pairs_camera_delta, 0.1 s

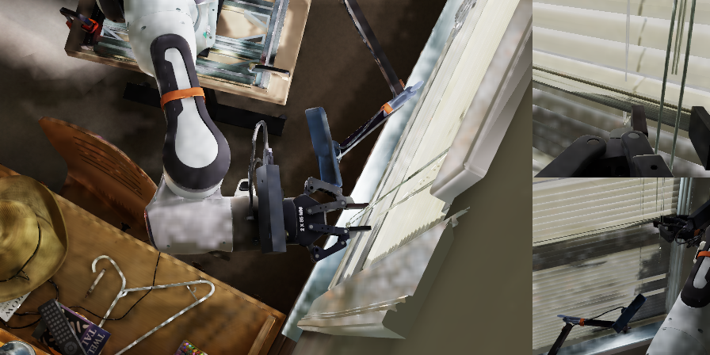R 156 65 1222, 99 -4 15, 7 98 -18, 34. Camera 1932, 0 -18 -98

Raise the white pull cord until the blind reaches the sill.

position x=-30 y=+1 z=+0 rotation rx=+0.4 ry=-0.2 rz=-0.4 grip=+37
